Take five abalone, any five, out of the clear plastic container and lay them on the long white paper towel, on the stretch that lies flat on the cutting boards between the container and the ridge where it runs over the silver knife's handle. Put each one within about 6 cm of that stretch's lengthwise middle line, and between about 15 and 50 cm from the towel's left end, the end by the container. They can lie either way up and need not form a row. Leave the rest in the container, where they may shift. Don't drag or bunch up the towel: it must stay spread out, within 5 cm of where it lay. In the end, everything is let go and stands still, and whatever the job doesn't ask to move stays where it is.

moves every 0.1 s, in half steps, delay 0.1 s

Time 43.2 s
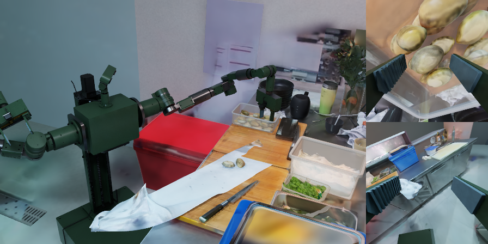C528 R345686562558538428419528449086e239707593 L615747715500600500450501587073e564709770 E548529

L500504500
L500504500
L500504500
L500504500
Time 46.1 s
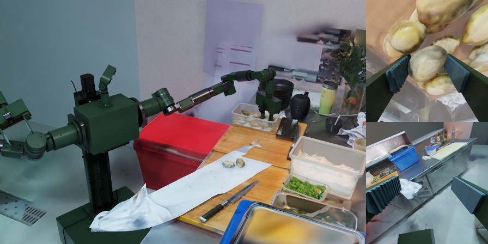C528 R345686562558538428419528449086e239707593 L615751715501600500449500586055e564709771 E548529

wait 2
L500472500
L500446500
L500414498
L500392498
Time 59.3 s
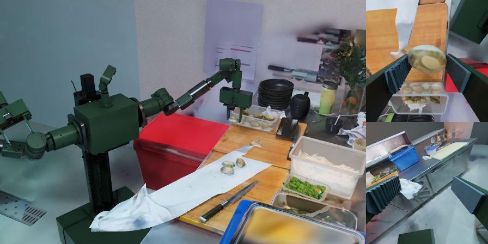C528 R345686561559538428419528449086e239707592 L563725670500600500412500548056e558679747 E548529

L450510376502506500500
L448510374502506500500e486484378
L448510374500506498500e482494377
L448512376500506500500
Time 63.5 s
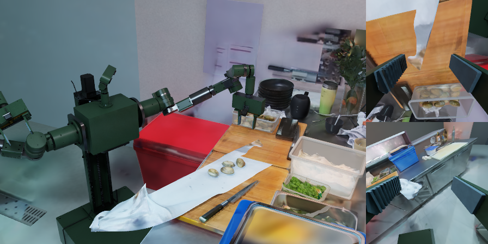C528 R345686562558538428419528449086e239707593 L581728666500600500418500557072e565691739 E548529

L572504606
L572504606
L572504606
L572506604
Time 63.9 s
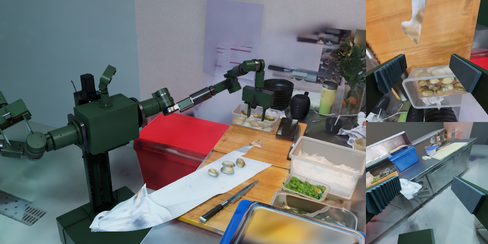C528 R345686562558538428419528449086e239707593 L596729689500600500418500557072e566698753 E548529

L568504598
L565504596
L557504584
L549502572e493496522
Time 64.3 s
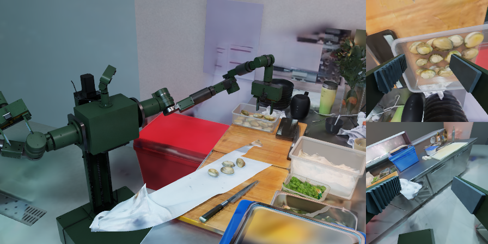C528 R345686562558538428419528449086e239707593 L611730709500600500418500557072e565702761 E548529

L538502557e493490516
L532500547
L523500533
L515500521
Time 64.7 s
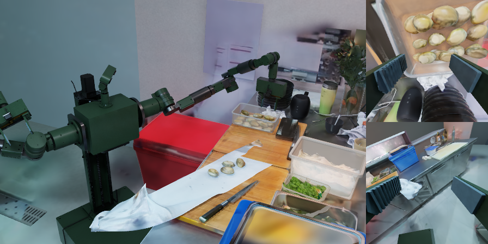C528 R345686562558538428419528449086e239707593 L618731721500600500418500557072e564702765 E548529

L506498510
hold
hold
hold
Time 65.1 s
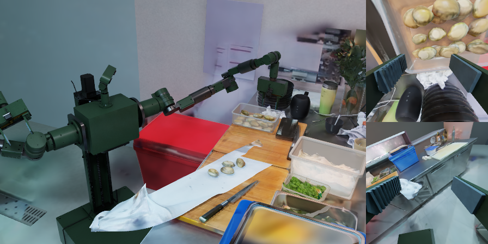C528 R345686562558538428419528449086e239707593 L620731723500600500417500556072e564702766 E548529

L476500503500512500500
L452500504500524500500
L430500506500534500500
L416498509500540500500
L422498509500538500500
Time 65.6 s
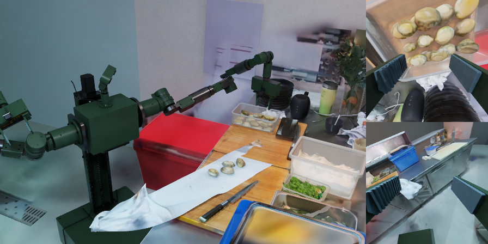C528 R345686562558538428419528449086e239707593 L609731724500600501430500571072e563706772 E548529

L436500506500532500500
L454500504500522500500e489504526
L470498503500514500500e489496520
L484496503498508500500
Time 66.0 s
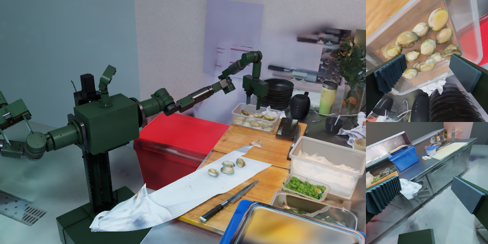C528 R345686562558538428419528449086e239707593 L596731725500600501446499584072e561710778 E548529

L496498500
hold
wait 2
L500520500500502500494
L500540500500504500494
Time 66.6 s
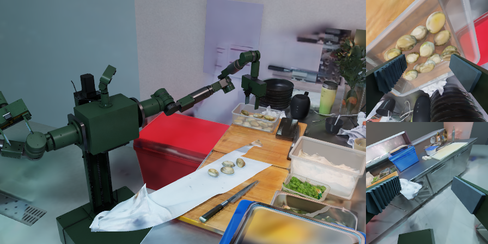C528 R345686562558538428419528449086e239707593 L595731725500600500448500586070e560711779 E548529

L500558502500508500489
L500566502500510500491
L500558502500506500500
L500550500500506500500
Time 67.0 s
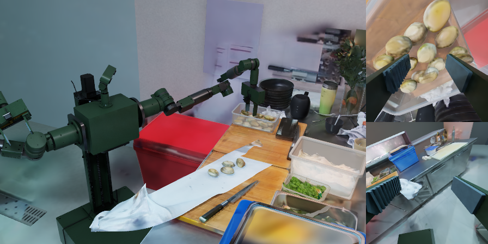C528 R345686562558538428419528449086e239707593 L595743725500600500453500588059e559717783 E548529

L500536500
L500526502
L500512500
hold
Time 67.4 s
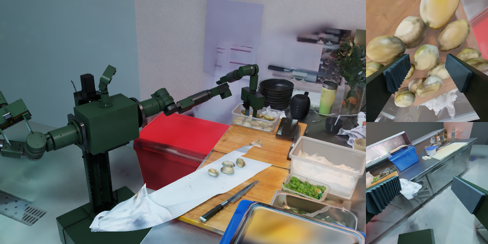C528 R345686562558538428419528449086e239707593 L595750726500600500455500589058e558721785 E548529

hold
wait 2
L500502500
L500504500
L500504500
